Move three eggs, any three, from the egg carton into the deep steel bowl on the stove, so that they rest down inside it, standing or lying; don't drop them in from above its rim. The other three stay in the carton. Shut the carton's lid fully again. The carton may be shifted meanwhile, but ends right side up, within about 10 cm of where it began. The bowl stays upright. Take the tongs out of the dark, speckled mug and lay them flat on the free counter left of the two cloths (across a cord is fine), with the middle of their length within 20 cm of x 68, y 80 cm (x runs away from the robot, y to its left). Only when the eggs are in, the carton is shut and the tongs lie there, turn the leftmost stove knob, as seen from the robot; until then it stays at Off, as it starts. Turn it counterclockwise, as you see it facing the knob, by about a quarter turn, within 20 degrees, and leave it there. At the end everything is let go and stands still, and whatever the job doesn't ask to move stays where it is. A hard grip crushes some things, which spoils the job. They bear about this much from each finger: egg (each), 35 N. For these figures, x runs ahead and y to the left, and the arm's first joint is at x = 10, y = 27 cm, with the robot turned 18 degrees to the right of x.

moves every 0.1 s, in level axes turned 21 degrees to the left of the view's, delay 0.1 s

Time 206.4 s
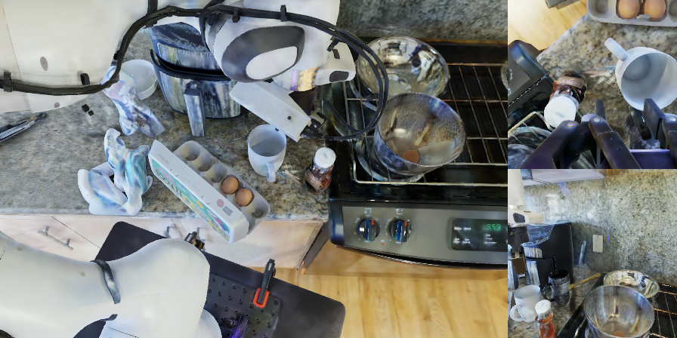C520 R439554338499600498452502588042e325468313

R421538503501504499500
R435551499500504498500e447526464
R459564492499503498500e470517480
R479573488498502497500
R494565486498502498500
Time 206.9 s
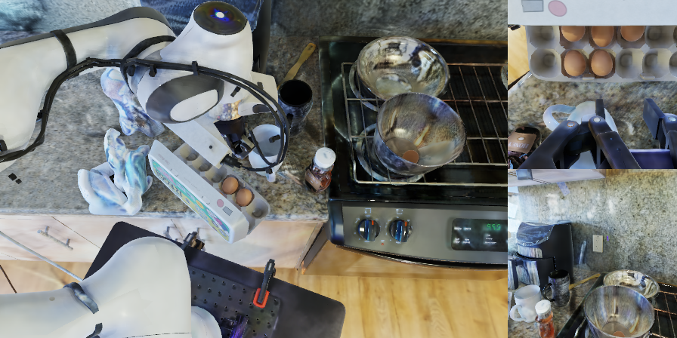C520 R411568345498600502455497589042e304476301

R501554486498501498500
R503534489
R503520491
R502511493
R501509494
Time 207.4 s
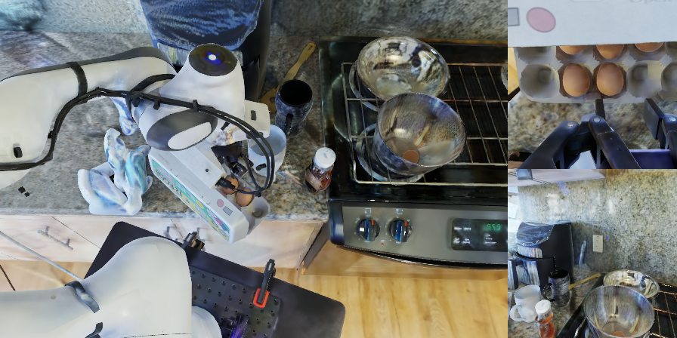C520 R410582343500600500457500590042e304479303

R501509493
R501508493
R500508493
R500506495
R500503498
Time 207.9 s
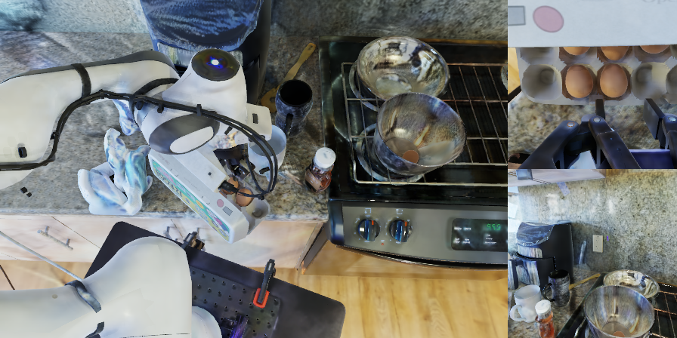C520 R410584341500600500456500590042e305477303

hold
hold
hold
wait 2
R498508500
R496517500
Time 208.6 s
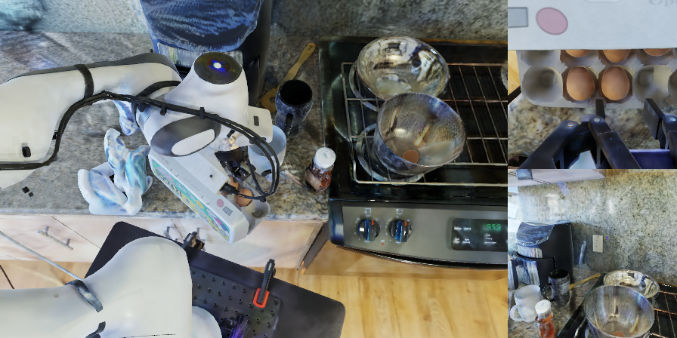C520 R410585341499600500455499590042e306476304

R496523499
R498525497
R499524497
R500522498
R500517499
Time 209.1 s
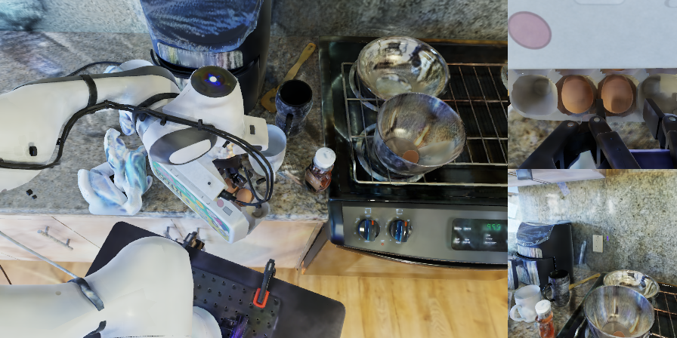C520 R409592341501600500455501589042e306478306

R500513500
R500510501
R499509502
R499506503
R500503503
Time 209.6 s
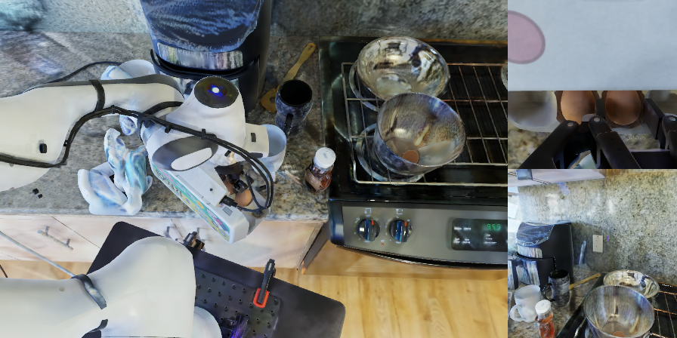C520 R409597340500600500456501590042e308478309

R500502502
R500501502
R500501502
R500501502
R500501502
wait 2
R499501501
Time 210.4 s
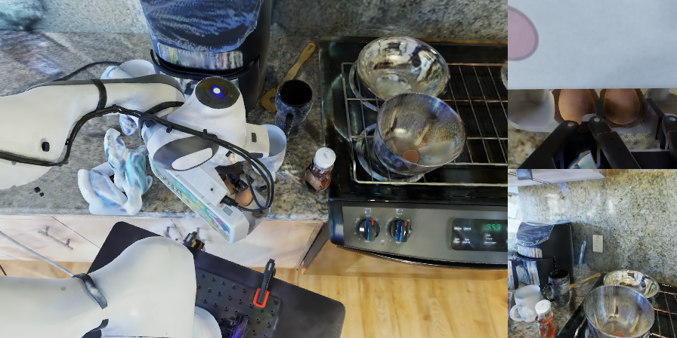C520 R410598341500600500456500590042e308478309

R498501500
R498501500
R498501500
R498501500500499500475
R498501500500499500475
R497502500499499501479
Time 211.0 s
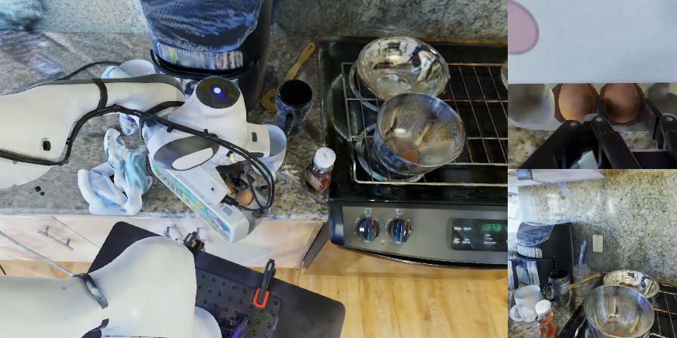C520 R410597341501600500455500590036e309478309

R495502500499500502485
R495502500499500502485
R495502500499500502485
R495502500
R495502500
R495502500
R495502500
R495502500
R495502500
R495500499
R496498499
R496494498
R497489497
R497481496
R497472496
R496457496
R495445496
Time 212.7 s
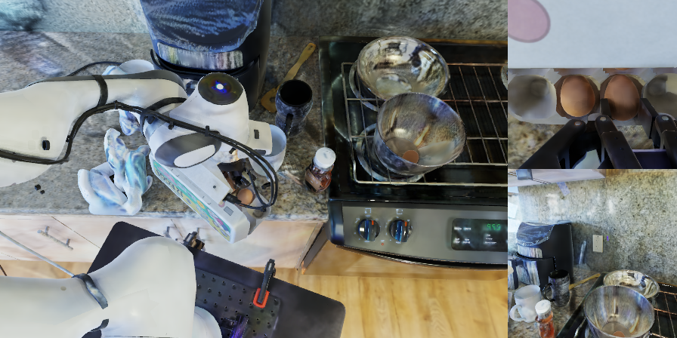C520 R411594341500600501455499589033e309477308

R497426495
R499412494
R515406491498501499490
R530406489499501499490
R553425484499501500490e531477509
